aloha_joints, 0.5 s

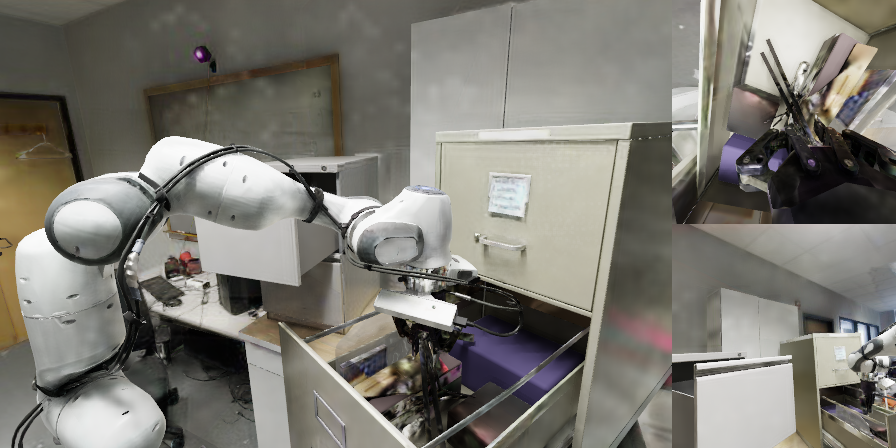R joints 1 1 -43 -113 6 118 -45, 440 -373 335, 11 2 -99, 0 100 2, 39. Camera -150 -576 768, 80 55 -25, 56 -83 -4
[0.018, 0.013, -0.757, -1.980, 0.097, 2.066, -0.777, 0.45]

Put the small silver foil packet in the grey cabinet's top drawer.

[0.013, -0.099, -0.752, -2.100, -0.071, 2.046, -0.389, 0.36]
